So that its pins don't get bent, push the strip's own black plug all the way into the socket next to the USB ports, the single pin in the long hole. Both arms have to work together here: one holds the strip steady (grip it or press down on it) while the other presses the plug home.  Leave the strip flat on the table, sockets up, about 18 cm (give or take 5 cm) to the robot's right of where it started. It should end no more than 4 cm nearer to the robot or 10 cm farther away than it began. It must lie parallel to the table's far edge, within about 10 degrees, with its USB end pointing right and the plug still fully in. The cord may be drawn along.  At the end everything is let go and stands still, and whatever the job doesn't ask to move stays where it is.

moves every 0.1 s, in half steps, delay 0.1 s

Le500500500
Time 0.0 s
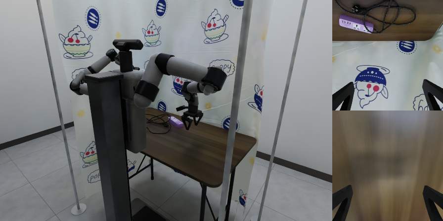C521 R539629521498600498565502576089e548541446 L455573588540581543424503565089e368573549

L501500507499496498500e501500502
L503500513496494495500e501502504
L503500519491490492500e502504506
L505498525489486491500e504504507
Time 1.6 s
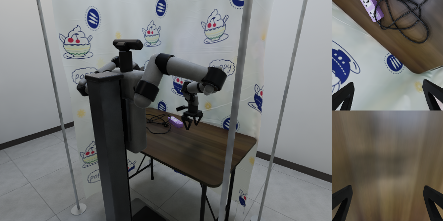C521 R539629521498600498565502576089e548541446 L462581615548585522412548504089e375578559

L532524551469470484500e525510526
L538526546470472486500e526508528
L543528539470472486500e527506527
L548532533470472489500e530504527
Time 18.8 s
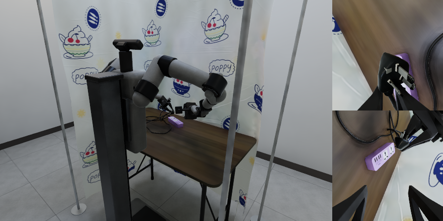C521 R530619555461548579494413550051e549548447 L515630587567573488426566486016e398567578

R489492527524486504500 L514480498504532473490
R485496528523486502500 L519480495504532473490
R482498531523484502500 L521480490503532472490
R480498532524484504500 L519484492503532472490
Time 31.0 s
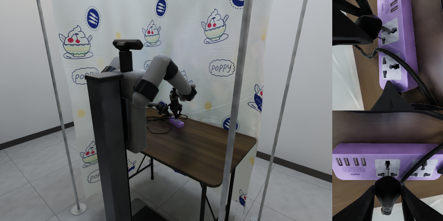C521 R522644605518598509454500589033e530572513 L512651620577558473436570467000e431584579

R500510500 L496510493
R500512500 L496510493
R500512500e495494507 L496510493
R502516499e494496508 L496510493
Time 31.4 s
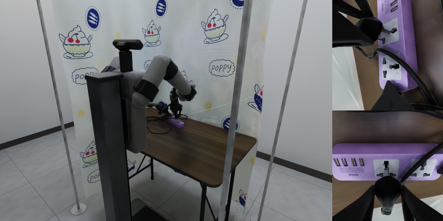C521 R522645606518598510454499589033e529572514 L512651620577558473436570467000e431584579

R499518496 L496510493
R501520494 L496510493
R501524494 L496510493
R499528490 L496510493
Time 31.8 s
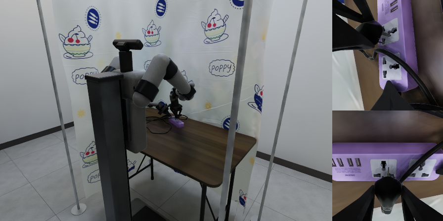C521 R522646607519598511454499589033e529571515 L512651620577558473436570467000e431584579

R498532486 L496510493
R496534483 L496510493
R496540480 L496510493
R495544475493500501490 L496510493
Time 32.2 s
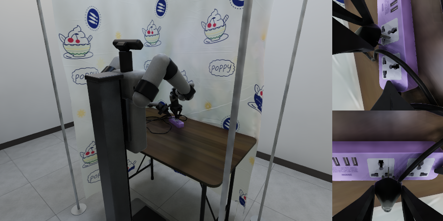C521 R522646608519597512453498588033e528571515 L512651620577558473436570467000e431584579

R493548472493500501490 L496510493
R500500500500500500490 L496510493
L496510493
R500504497 L495510494
R500504497 L496510493
R500502497 L496510493
R499500496 L496510493
R499494493500500497490 L496510493
R502490490501500494490 L496510493
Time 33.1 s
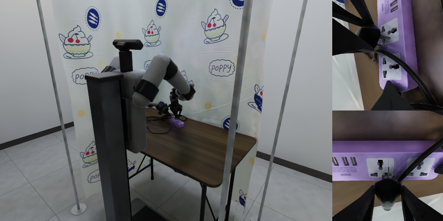C521 R523646607519597513453498588033e529571515 L512651620577558473436570467000e431584579

R503492487503500485490 L496510493
R501494489503500479490 L496510493
R502496493504500483490 L496510493
R506496495503502487490 L496510493
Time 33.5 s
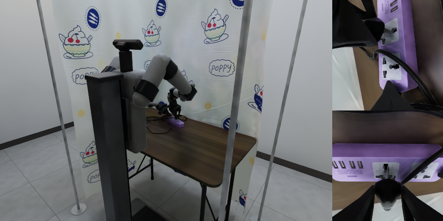C521 R521646606527595515453500588033e530571513 L512651620577558473436570467000e431584579

R510500494504502486490 L496510493
R506502495501500489490 L496510493
R505502496 L496510493
R505502496 L496510493
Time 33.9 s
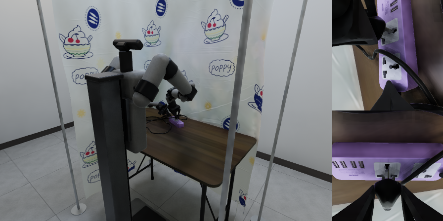C521 R522646605532593516453501588033e530572512 L512651620577558473436570467000e431584579

R503500497 L496510493
R503500497 L496510493
R503500497 L496510493
R503500497 L496510493
L496510493
L496510493
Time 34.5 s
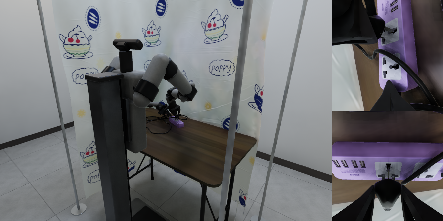C521 R522646605533593516453501588033e530572512 L512651620577558473436570467000e431584579

L496510493
L496510493
R503500500 L496510493
R504502502 L496510493
R503502503 L496510493
R498504504 L496510493
R498506504 L496510493
R498506504 L496510493
R497506503 L496510493
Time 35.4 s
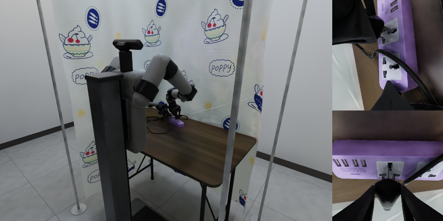C521 R523646605534593516454502589033e530572513 L512651620577558473436570467000e431584579

R497506503 L496510493
R495508504 L496510493
R497510503 L496510493
R496508501 L495510494
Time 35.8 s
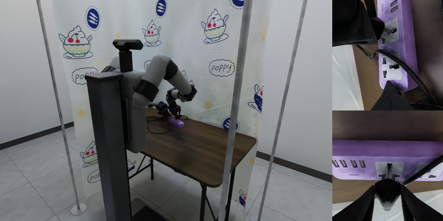C521 R523647605534593516454502589033e530572513 L512651620577558473436570467000e431584579

R496504501 L496510493
R496504501 L496510493
R494504502 L496510493
R494504502 L496510493
L496510493
L495510494
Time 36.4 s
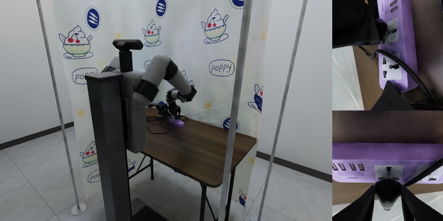C521 R523648605534593516454502589033e529572513 L512651620577558473436570467000e431584579

L495510494
L495510494
R498504501 L495510494
R500508500 L495510494
R499512498 L495510494
R497512497 L495510494
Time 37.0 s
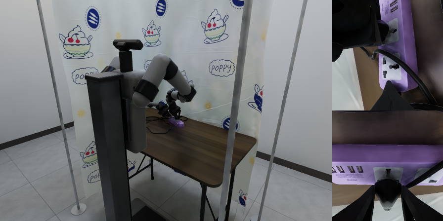C521 R523649605534593516454501589033e529573513 L512651620577558473436570467000e431584579

R497514497 L495510494
R498516494 L495510494
R496520493 L495510494
R497522490 L495510494
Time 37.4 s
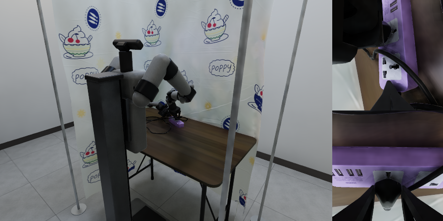C521 R523650605534592517453501588033e529573513 L512651620577558473436570467000e431584579

R495522488 L495510494
R493524488 L495510494
R493528485 L495510494
R500500500500500500490 L495510494
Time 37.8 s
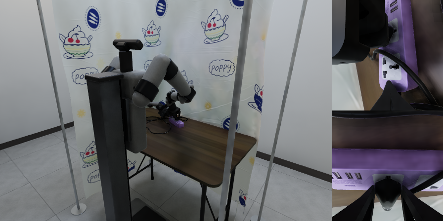C521 R523650605535592517453501588033e529574513 L512651620577558473436570467000e431584579

L495510494
L495510494
R503504497 L495510494
R502506496498502504490 L495510494
R501510494496502508490 L495510494
R502514493495500509490 L495510494
R499516493493500511490 L495510494
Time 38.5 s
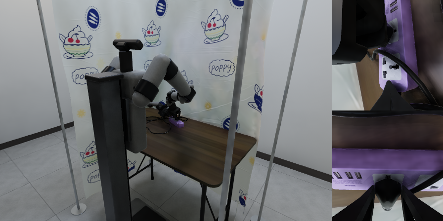C521 R523650605533593516452502588033e529574513 L512651620577558473436570467000e431584579

R498518491495502509490 L495510494
R500500500500500500490 L495510494
R500500500500500500490 L495510494
L495510494
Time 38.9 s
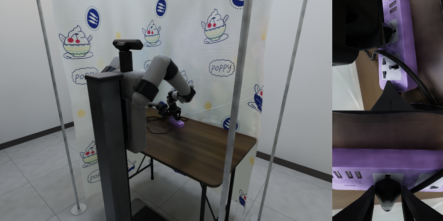C521 R523650606532594515452502588033e528573514 L512651620577558473436570467000e431584579

L495510494
L495510494
R503502497498502501514 L495510494
R503502497498502501513 L496510493
R502502499498502501512 L495510494
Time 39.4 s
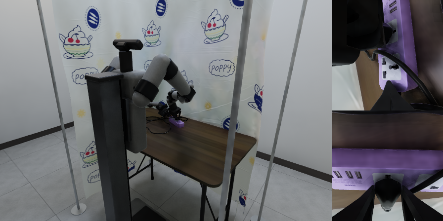C521 R523651605532593515452502588037e528573514 L512651620577558473436570467000e431584579

L496510493
L496510493
L495510494
L495510494
R499494498 L495510494
R499486498 L495510494
R497470500 L495510494
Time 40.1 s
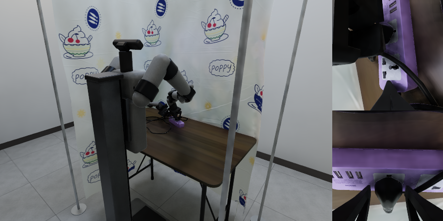C521 R523651605532594515452503588043e528573514 L512651620577558473436570467000e431584579

R500458497 L495510494
R503458503 L495510494
R505468503 L496508493
R504484499 L496510495
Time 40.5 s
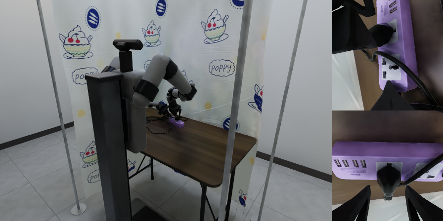C521 R523645605531594514452503588043e530571513 L512651620577558473436570467000e431584579

R503490497 L496510493
R502492499 L495510497
R503492500 L495510497
R501494502 L495510497
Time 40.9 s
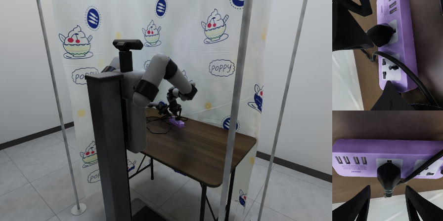C521 R523645605531594514452503588043e530570513 L512651619577557473436570467000e431584579

R501494502 L493510498
R501494502 L493510498
L495510497
L493510498
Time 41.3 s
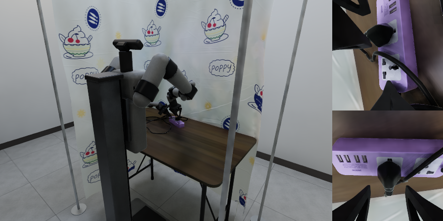C521 R523644605531594514453503588043e530570513 L512651619577557473436570467000e431584579

L495510497
L493510498
R500498497501504502500 L492502499
R502496496503506503500 L490496498
R506494492505516509500 L486476502
R508494488503526513500 L481456511
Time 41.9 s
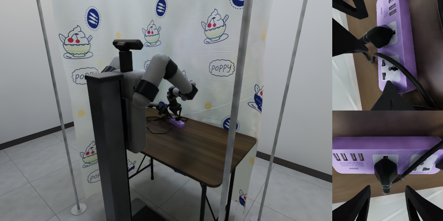C521 R523643605530594514455501589043e531570512 L512651617576558471435569467000e429583579

R510494484504536517500 L470440517
R505500481505540522500 L470426523
R504502476508548525529e516510476 L463422515
R506504476507554528529e516510476 L452430509
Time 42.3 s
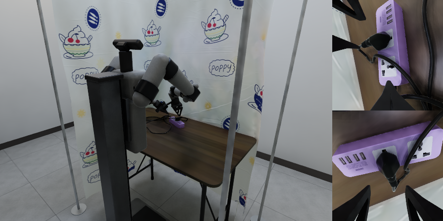C521 R525640602521597512480492598049e534572508 L506644616575559470433567467000e419576581

R506506479509554526517 L447436505
R503506482510554528500 L448436507
R502510477510556531500 L455438506
R504514476510556531500 L463442505
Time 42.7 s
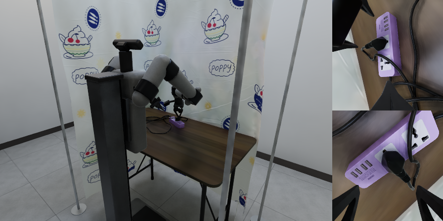C521 R526640598504599514525485596071e536577503 L495634614574560470433567467000e406565581

R506518476509556529500 L470450504
R504520476509556529500e500538472 L474456503
R505520478509556529500e497542471 L477458504
R505518478509554529500 L477456504
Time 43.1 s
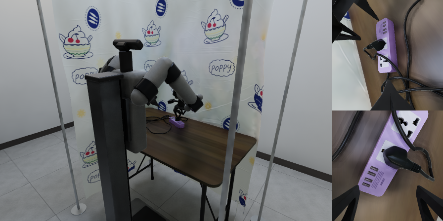C521 R527641594491597522563488577071e536585498 L488629613574560471433567467000e400558579

R505518478509554529500 L480456501
R501522476507550528500 L483458501
R497520481504536520500 L488464502
R497516487503524513500 L494468502
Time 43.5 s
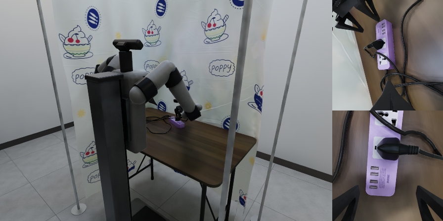C521 R529643591484594531584497554071e534593493 L484625612574561472433567467000e396554578

R496508495502510506500 L501474502
R494502499 L506478501
R493502501 L508480501
R496502501 L507480502
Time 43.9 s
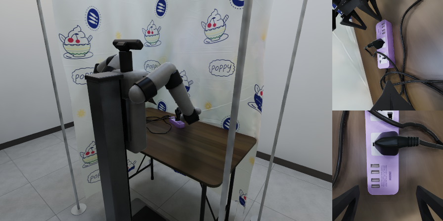C521 R529645590483593533588500547071e533597491 L483624612574561472433567467000e396553578

R496502501 L507480502
R494502499 L507480502
R496502501 L504484502
L501492502
L501496502
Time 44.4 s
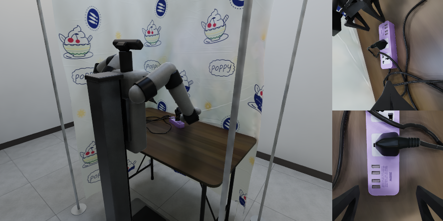C521 R529644590482592534588500547071e532597491 L483622613575560472434568467000e395552578

hold
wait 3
R496510501
R494520502
R488532505
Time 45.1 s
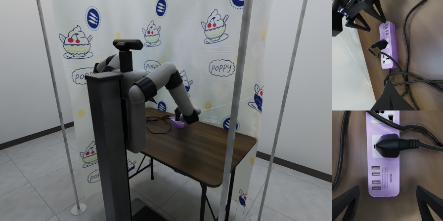C521 R528645591482592534588499547071e532598492 L483622613575560472434568467000e395552578

R491538508500498500500
R491536508
R496526508
R499520508
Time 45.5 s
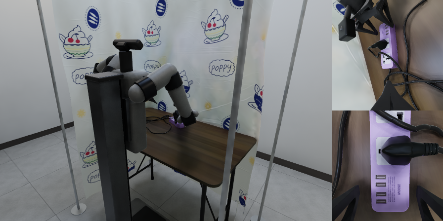C521 R526652592481592534588501548071e529600492 L483622613575560472434568467000e395552578

R502516506500498497500
R502512506
R505510506
R505506506
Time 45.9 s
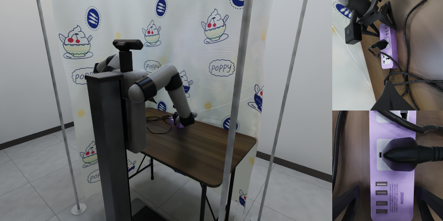C521 R525655593481592533587501549071e527601493 L483622613575560472434568467000e395552578

R505508506
R505510506
R505510506
R507504505500500497460
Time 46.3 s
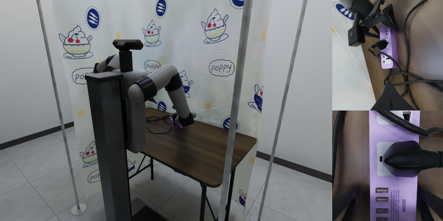C521 R524657593480592533587501549071e527602494 L483622613575560472434568467000e395552578

R508500504500500497460
R508498504502500499460
R507498502502500499460
R508498504502500499460
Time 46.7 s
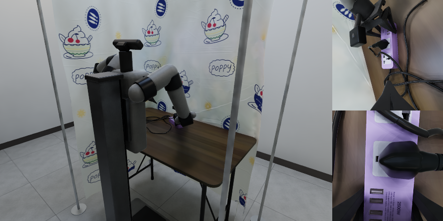C521 R524657593481592533587501549049e526602494 L483621613575560472434568467000e395552578

R507498502500500497460
R507498502
hold
hold
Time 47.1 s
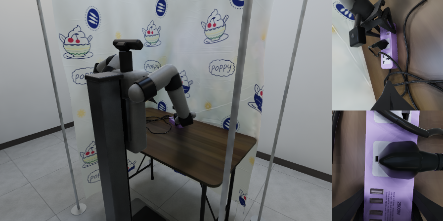C521 R524657594481592533587500549049e527602493 L483621613575560472434568467000e395552578

hold
R507496496
R510494494500498500490
R528488484500494500490
R546488474500490500490
R563490466500488500490
R564490465500484500490
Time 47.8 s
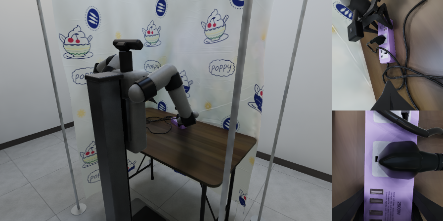C521 R531657590480593531585500553049e530600490 L483621613575560472434568467000e395552578

R552490472501486502490
R553490474501486502490
R555492469501484502490
R554492471500486500490
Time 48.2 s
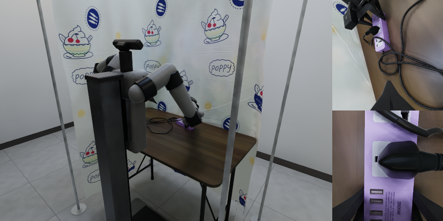C521 R542657584477593530579500561049e536597484 L483621613575560472434568467000e395552578

R561494467500488500490
R558494467501486502490
R555494469501486502490
R551494473500490500490
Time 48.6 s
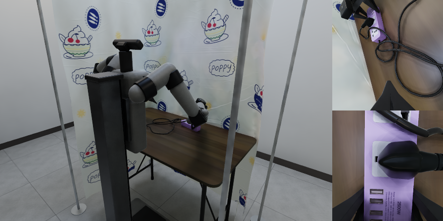C521 R555656576474593527572500570049e540594479 L483621613575560472434568467000e395552578

R537494482501490502490
R528494487501492502490
R522492489501494502490
R518492493
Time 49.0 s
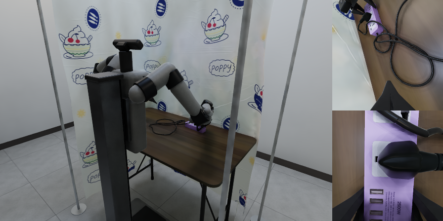C521 R561657573473593526568500573049e542592477 L483621613575560472434568467000e395552578

R515494496501496502490
R510496497
R509496498
R507498496500498503490
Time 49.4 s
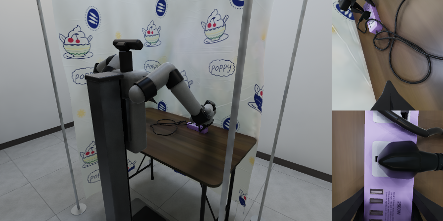C521 R564657572472593525567499575049e543591477 L483621613575560472434568467000e395552578

R509500495
R507502496500498500490
R506504495
R502504496
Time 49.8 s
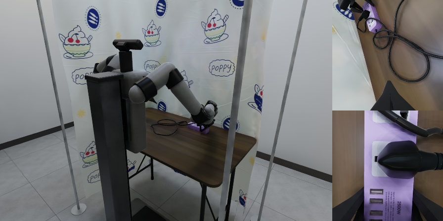C521 R565657571472593525565499576049e543591477 L483621613575560472434568467000e395552578

R500502497
hold
hold
R500502497
R500502497
R500502497
R500502497
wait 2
R502502499498498501525
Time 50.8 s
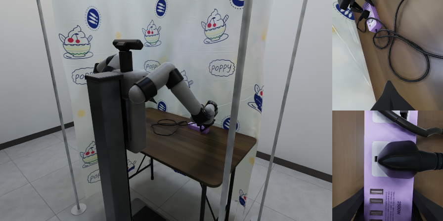C521 R566657571472593525565499576049e543591477 L483621613575560472434568467000e395552578

R502502499498498501525
R498500501501500502523
R492494506503498500505
R497498503
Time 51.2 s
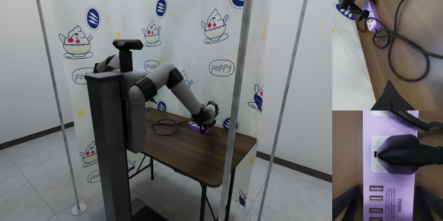C521 R567658570472593524566500575071e543590477 L483621613575560472434568467000e395552578

hold
hold
R503488500
R506478498
R514454488
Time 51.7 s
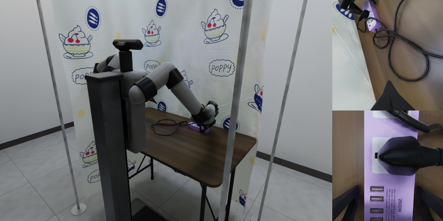C521 R566657570471593525565500576071e544589476 L483621613575560472434568467000e395552578

R521438482
R529428481
R531426482
R520446483e521458485
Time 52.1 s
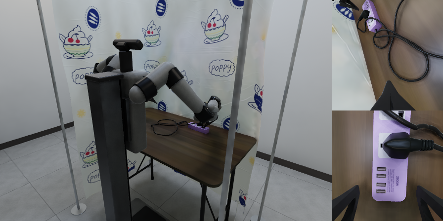C521 R569646567471592525565500576071e546586473 L483621613575560472434568467000e395552578

R515462487e518460490
R510482494
R506494498
hold
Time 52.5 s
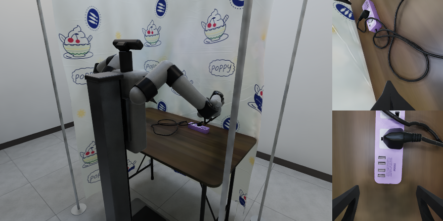C521 R572639566471593525565500576071e549580471 L483621613575560472434568467000e395552578

hold
hold
hold
hold
hold
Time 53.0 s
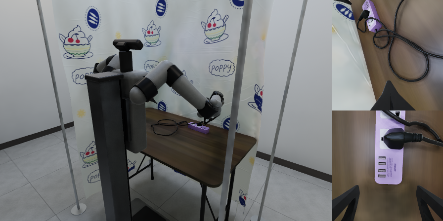C521 R572640566471593524565500576071e549580471 L483621613575560472434568467000e395552578

hold
hold
hold
hold
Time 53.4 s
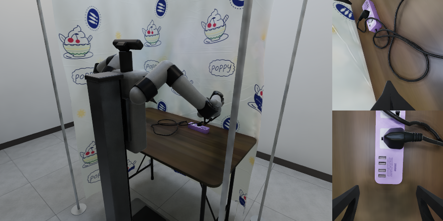C521 R572640565471593524565500576071e549580471 L483621613575560472434568467000e395552578

hold
hold
hold
hold
